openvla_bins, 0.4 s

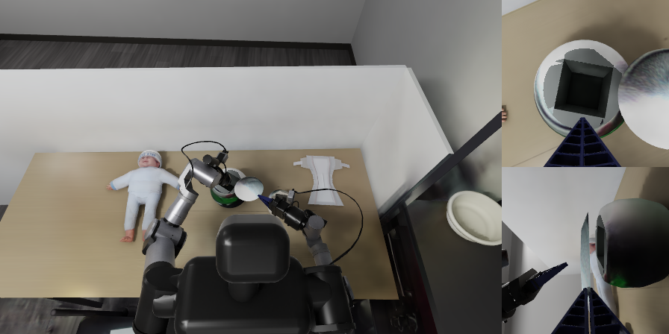R 42 138 1227, -75 -50 43, 7 59 81, 4. L -129 57 1232, 19 9 98, 92 32 -21, 0. Camera 1284, 0 -54 -84

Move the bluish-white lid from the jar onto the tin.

117 125 129 127 128 125 0 128 128 128 128 128 128 0
